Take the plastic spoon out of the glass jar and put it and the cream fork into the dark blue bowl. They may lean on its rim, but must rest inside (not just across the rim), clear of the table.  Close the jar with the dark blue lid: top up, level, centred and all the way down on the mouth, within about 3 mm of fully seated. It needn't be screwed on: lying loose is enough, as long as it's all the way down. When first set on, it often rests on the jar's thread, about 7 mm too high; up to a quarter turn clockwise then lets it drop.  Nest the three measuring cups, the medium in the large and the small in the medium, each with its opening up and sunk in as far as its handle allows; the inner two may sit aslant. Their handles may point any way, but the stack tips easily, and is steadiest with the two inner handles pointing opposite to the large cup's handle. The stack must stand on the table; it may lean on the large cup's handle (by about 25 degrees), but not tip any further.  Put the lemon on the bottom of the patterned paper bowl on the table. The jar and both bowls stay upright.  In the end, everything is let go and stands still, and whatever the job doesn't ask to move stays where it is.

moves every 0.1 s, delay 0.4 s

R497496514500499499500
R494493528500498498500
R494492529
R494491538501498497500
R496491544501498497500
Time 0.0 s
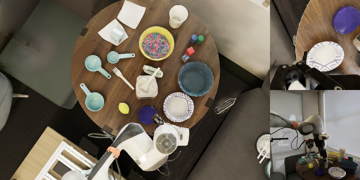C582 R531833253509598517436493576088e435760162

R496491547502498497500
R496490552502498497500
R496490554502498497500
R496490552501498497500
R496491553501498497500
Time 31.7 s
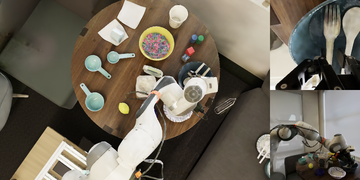C582 R580863314529589534424500565029e477774213

R460484461495485503500
R456490460495485503500
R455494461495485503500
R453495462495485503540
R453496462494485502540
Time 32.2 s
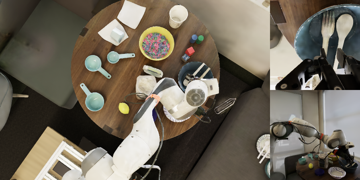C582 R573853307522591534417500555029e473769207

R454496463495485502537
R453497464495485501527
R452498464494485501517
R453499465494486501507
R452500466494486501500
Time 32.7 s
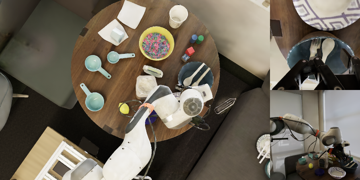C582 R560851297513594531408499539047e465764198

R451501467494485500500
R453502469494486500500
R452503471494485499500
R451504472494485498500
R453505473493485498500
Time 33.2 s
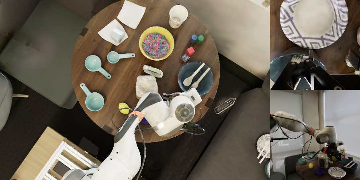C582 R545850287504596527402498521069e457760190

R452506473493485497500
R452506474492485496500
R454507476493486496500
R454507478493485496500
R454508480493485495500
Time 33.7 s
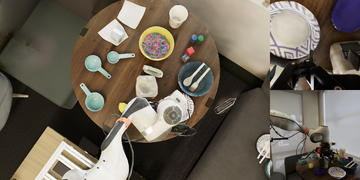C582 R527851280497598521400497501069e448759183

R456508482493485495500
R455508486493485495500
R457507489493485494500
R461507491493486494500
R472505491495490494500
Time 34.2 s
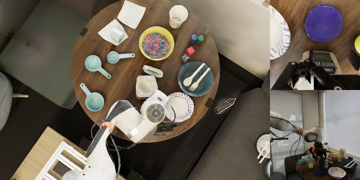C582 R507853276494599512402497480069e440759176

R479506494495492495500
R485506496496493495500
R488506497496493495500
R490506498496494495500
R492505498497495496500
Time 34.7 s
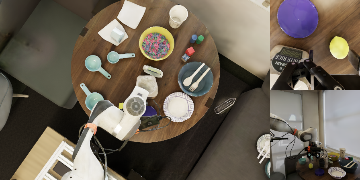C582 R493855275495600506406497465069e436759172

R494505498497496496500
R496505498497497496500
R497505498497497496500
R497506498497497496500
R499506498497497496500
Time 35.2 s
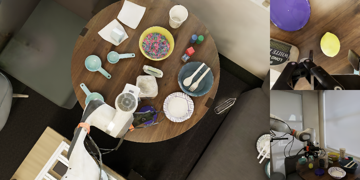C582 R486856277496600503409498458069e435759171

R501505498498498496500
R504505497498499496500
R506505497498500496500
R506505496498500496500
R506505496498500496500
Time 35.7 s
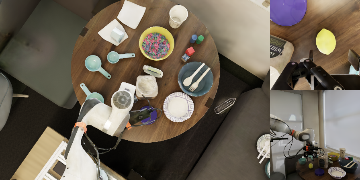C582 R483856277497600502411498454069e435759172

R505504498499500497500
R503503500
R502501501
R502501502
R502500502
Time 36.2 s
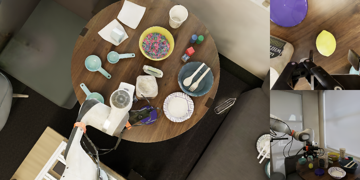C582 R483857276499600500412499453069e435759172

R501500502
hold
hold
hold
hold
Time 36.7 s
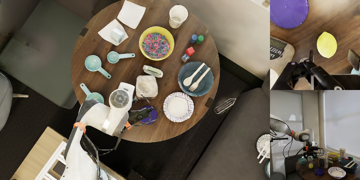C582 R484857276500600500412500453069e435759172

R500511500
R499520500
R499522500500499500500
R499523500
R499520500
R500517500
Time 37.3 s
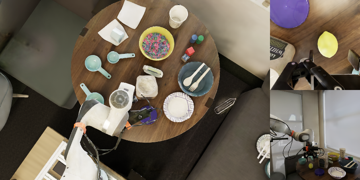C582 R484858277500600500411500453069e435759172

R500514500
R500512500
R500510501
R500510500499499500500
R500510500
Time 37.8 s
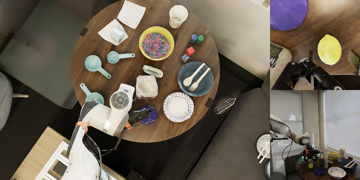C582 R484866277500600500412500453069e437759174

R500509500
R500506501
R500503501
hold
hold
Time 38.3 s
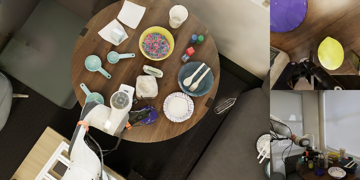C582 R484870277500600500412500453069e438759176

hold
hold
R501499500500499500460
R500499500500500500460
R500499500500500500460
R500499500500500500460
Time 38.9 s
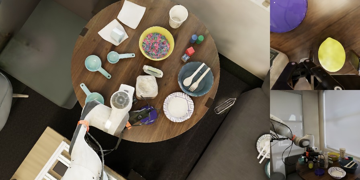C582 R483871277500600500412500452069e438759177

R501499500500500500460
R501499500500500500460
R501499500500500500460
hold
hold
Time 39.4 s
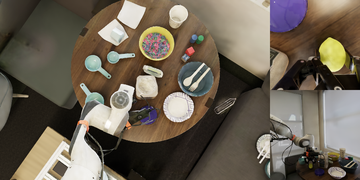C582 R483871277500600500412500452047e438759177

hold
hold
hold
hold
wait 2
R505490494
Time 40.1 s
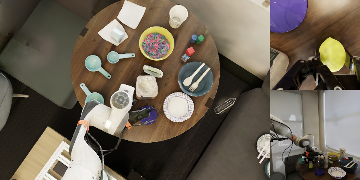C582 R484871277500600500412500452047e438759176

R510481487
R522475481
R531472477
R532474477
R536476482
R538478488
R536481492
R539484497
R542488501
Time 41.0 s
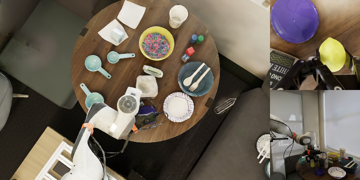C582 R493864273501600501411501454047e437759173

R541491503498499502490
R544495505498499502490
R546497507498499503490
R543498507497498503490
R545501508497498503490
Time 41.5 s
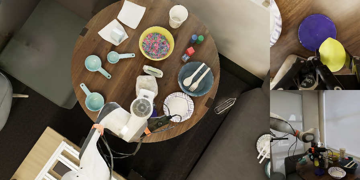C582 R507856270502600502411503454047e439759174

R547502509497498502490
R544504509497498502490
R546506508497498502490
R547508509498498502490
R545508508498499502490
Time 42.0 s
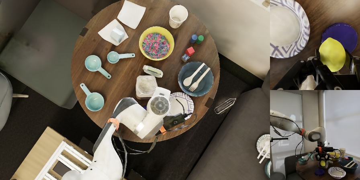C582 R525854273502600502411502455047e448759183

R545512508498499502490
R543514509498498502490
R540515509498498502490
R529512507498498502490
R518516506
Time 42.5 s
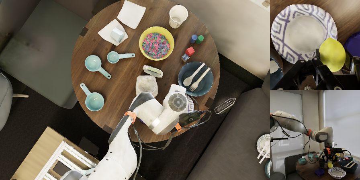C582 R539856275502600502411502455047e456760191

R508518504
R503519503
R502518503
R503516503
R502514502
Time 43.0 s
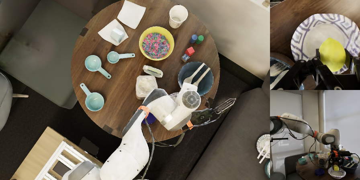C582 R551861277501600500411501455047e465764198

R501513501
R501513501
R500513500
R500512500
R500509499
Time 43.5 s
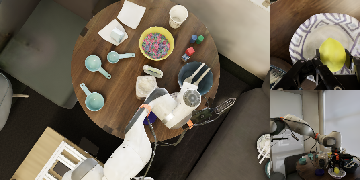C582 R551866278500600499411499455047e467765200

R499507499
R499505499
R499504499
R499504499501499500515
R499504499501499500515
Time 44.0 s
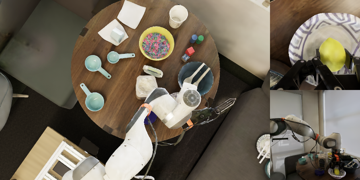C582 R552869278500600499411499455047e468765201

R499503499501499500515
R498502500501499500508
R498501501
R497500502
R497499502
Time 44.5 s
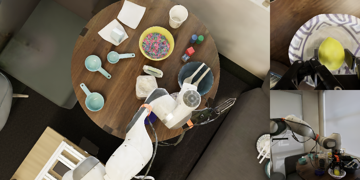C582 R552870277500600499411500454062e468765201

R498498501
R499498500
hold
hold
hold
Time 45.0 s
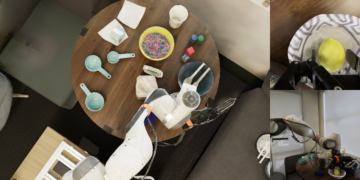C582 R552870278500600499411500454062e468765201

hold
hold
hold
hold
hold
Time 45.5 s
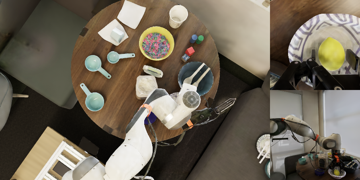C582 R552870278500600500411500454062e467765201

R499487500
R499473500
R487464499
R474458499499501501500
R461467498499502501526
R452478497499504501526
R453490494499505501523
R451498491498505501513
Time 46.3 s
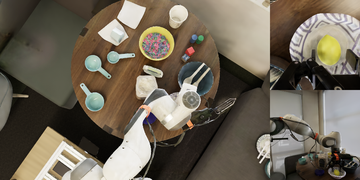C582 R550864278501600501411501454062e465764199

R451501489498506501500
R455502490498506500500
R455506491499506499500
R458510492499505499500
R462512494500505499500
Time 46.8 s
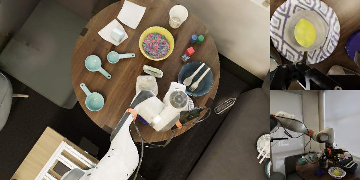C582 R536857277500600501411500454088e457761191

R473510496500505498500
R480511499500505498500
R485511501500505498500
R487512503500504498500
R488511504500504499500
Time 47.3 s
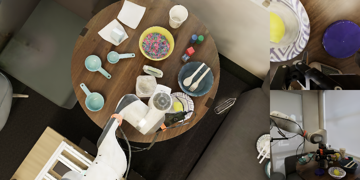C582 R520860274498600500410498456088e450759185

R490509504500504499500
R492507504500504499500
R493506504500504498500
R493506505500504498500
R492506505500504498500
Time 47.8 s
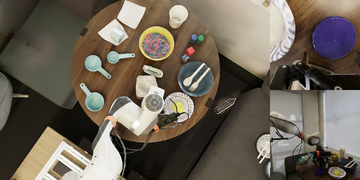C582 R514865274499600500410499457088e447759183

R494504504500504499500
R497502503500503499500
R499500503500503499500
R500499504500503498500
R500499504500503498500
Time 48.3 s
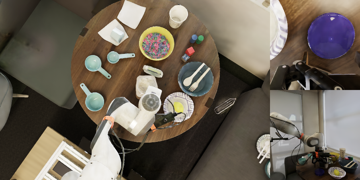C582 R511867274499600500409499458088e447759183

R500499504500503499500
R500499502
hold
hold
R502499500
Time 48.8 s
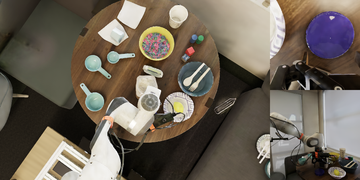C582 R511868275499600500409499459088e447759183

R502500500
R502500500
R502500500
R502500500
R502500500
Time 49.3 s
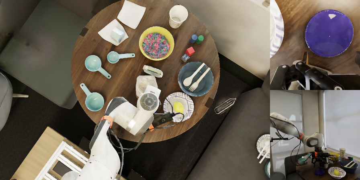C582 R510868275499600500408499461088e447759183

R502500500
R502506500
R502511501
R502515502
R501518501
R501518501
R501515500
R501513499
R502512497
R502513495
R502511495
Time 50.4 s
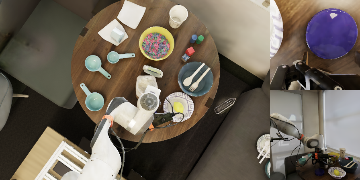C582 R510871276499600500408499461088e448759185

R502510496
R501507497
R501506498
R501505498
R501505499
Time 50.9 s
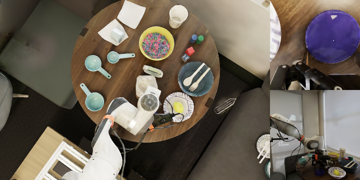C582 R511873275499600500408499461088e448759185

R501505499
R501504499
R501502500
hold
hold
hold
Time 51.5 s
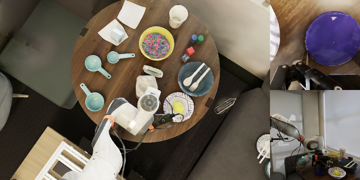C582 R511875275500600500408499461088e449759186

hold
R500499500500500500485
R500499500500500500485
R500499500500500500486
R500500500500500500486
R500500500500500500486
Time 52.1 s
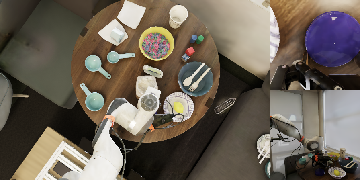C582 R511875275500600500408499461087e449759186

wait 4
R500484500
R501469499501500500490
R503448496503500501490
R503433493503499502490
R502423494504499503490
R498421497505499504490
R493424507505499505490
R489428516505499506490
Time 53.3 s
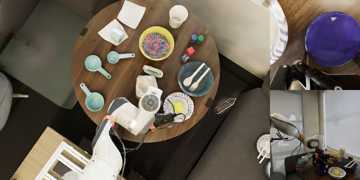C582 R513868275501600501408501462087e448759184

R486438533505499506490
R484448546505499506490
R484465553504499506490
R485480556502500507490
R487490553501501507490
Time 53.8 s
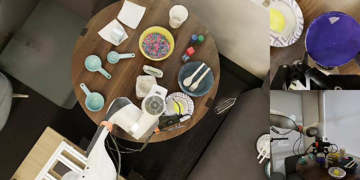C582 R515841276501600507408503461087e443758177

R489496541500502506490
R491499535500502506490
R491500529501502506490
R490499527501502506490
R490499524501502505490
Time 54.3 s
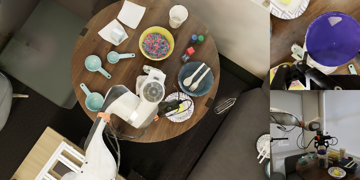C582 R512830293499599512409504459087e447759183

R490499522501502505490
R490499520501502505490
R491499519502502504490
R491498518502502504490
R491498518502502504490
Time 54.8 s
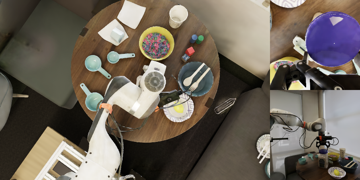C582 R512831300497599512409503459087e450759189

R491498518502502504490
R492498515502502504490
R492498513502502504490
R492497511502502504490
R492497510502502504490
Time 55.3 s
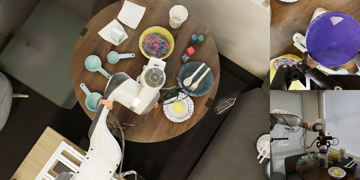C582 R511832303497599512409502459087e452760192

R492496510502502504490
R494497508501502503490
R497498504
hold
hold
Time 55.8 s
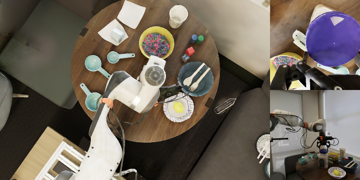C582 R510832305495599513409501459087e452760193

R500500497
R499500497
R499500497
R499500498
hold
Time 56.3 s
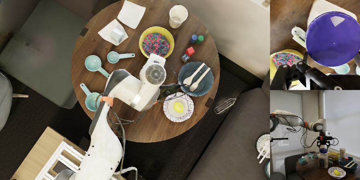C582 R509831308494599515408500461087e453760194

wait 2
R500503500
R500507500
R500511501
R499514501
R499513503
R498511505
R499509507500500498490
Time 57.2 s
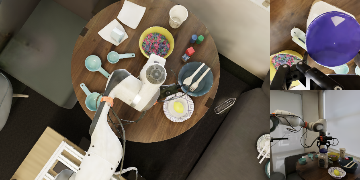C582 R509831307493599514408499461087e453760194

R499509507498500497490
R500510507495500495490
R500511506493500494490
R500511505493500494490
R500512504494500495490
